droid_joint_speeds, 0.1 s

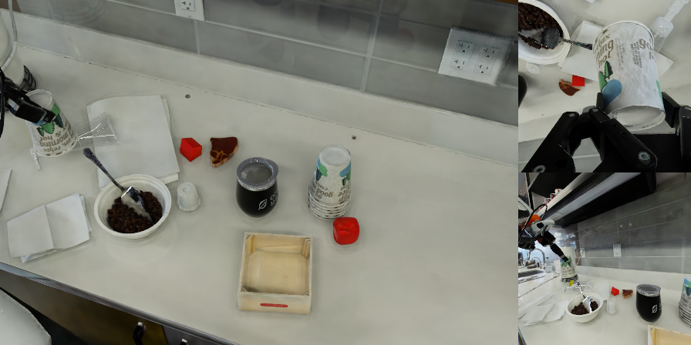R joints -4 -40 50 -153 -1 143 57, 376 252 236, 54 -17 -82, 27 96 -3, 64. Camera -89 -502 999, 54 32 -78, 50 -86 0

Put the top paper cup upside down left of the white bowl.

[-0.22, 0.12, 0.29, -0.12, -0.05, 0.29, 0.18, 0.29]
